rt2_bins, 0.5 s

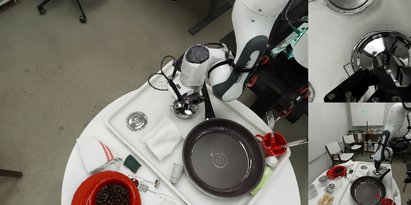R 462 -226 58, 0 0 -100, -57 82 0, 19. Camera 890 32 1025, -31 -33 -89, -73 69 0

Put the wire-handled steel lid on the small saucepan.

0 128 128 127 129 128 129 255
